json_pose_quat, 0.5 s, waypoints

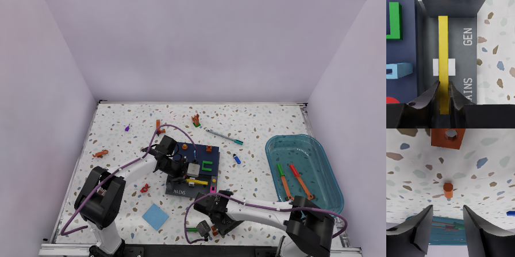R 152 -135 52, 13 -19 -97, 83 55 0, 42. L 287 56 55, -9 -69 -72, -99 13 0, 12. Camera -94 14 996, 56 1 -83, 1 -100 -1
{"right": {"position": [0.152, -0.135, 0.052], "rotation": [0.101, 0.469, 0.876, -0.052], "gripper": 0.042}, "left": {"position": [0.287, 0.056, 0.055], "rotation": [0.281, 0.611, -0.697, 0.249], "gripper": 0.012}}

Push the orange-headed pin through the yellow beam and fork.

{"right": {"position": [0.155, -0.139, 0.024], "rotation": [0.103, 0.469, 0.876, -0.056], "gripper": 0.041}, "left": {"gripper": 0.000}}
